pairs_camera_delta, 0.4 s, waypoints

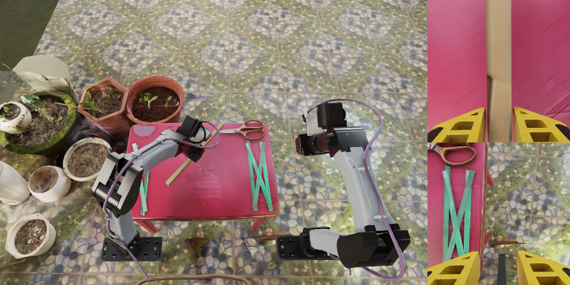R 305 9 850, -5 7 100, 100 -8 6, 25. L -69 35 1037, 24 17 96, 79 54 -30, 17. Camera 995, -1 -47 -88

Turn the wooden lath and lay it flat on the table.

R: position x=-82 y=+7 z=+90 rotation rx=+4.1 ry=-2.4 rz=-4.3 grip=-1 | L: position x=-5 y=-49 z=+25 rotation rx=+1.2 ry=+16.2 rz=+28.4 grip=-17
